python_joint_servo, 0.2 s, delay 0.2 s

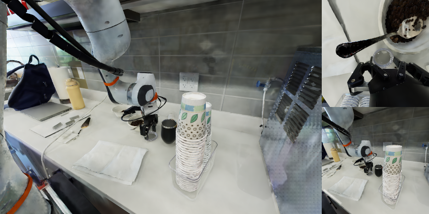R joints -4 20 9 -136 -8 155 96, 504 55 16, 0 -1 -100, 100 9 0, 78. Camera 58 -318 456, 75 50 -42, 54 -84 -3
arm.servo_j([-0.067, 0.343, 0.164, -2.368, -0.132, 2.703, 1.682])
arm.gripper.move(0.078)

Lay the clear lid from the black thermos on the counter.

arm.servo_j([-0.066, 0.340, 0.163, -2.372, -0.132, 2.704, 1.682])
arm.gripper.move(0.070)
